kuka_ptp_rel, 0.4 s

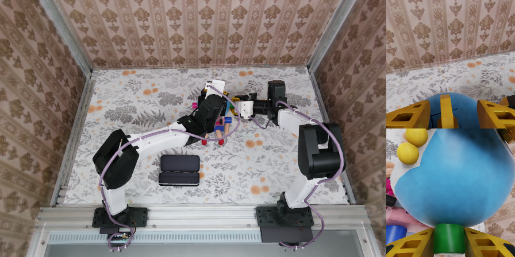R joints 4 100 58 3 -56 -84, 407 -133 155, 36 86 -37, 71 0 70, 24. L joints -54 106 77 12 -38 -10, 405 -61 242, 94 -24 -26, -25 -97 -1, 40. Camera -154 6 958, 49 2 -87, 0 -100 -3

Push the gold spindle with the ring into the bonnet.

R: GRIP(0.0)
L: PTP_REL {A1 0.07, A2 -0.07, A3 -0.04, A4 0.10, A5 0.12, A6 0.18}
L: GRIP(39.9)
